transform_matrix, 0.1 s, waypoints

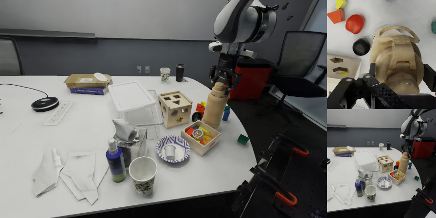R 477 -178 228, 0 0 -100, -99 17 0, 70. Camera 231 451 530, 57 -60 -56, -70 -71 4
matrix: -0.169 -0.986 -0.003 0.477 -0.986 0.169 -0.003 -0.178 0.003 0.003 -1.000 0.228; gripper: 0.070

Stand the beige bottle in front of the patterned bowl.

matrix: -0.179 -0.984 -0.002 0.477 -0.984 0.179 -0.001 -0.178 0.001 0.002 -1.000 0.278; gripper: 0.030
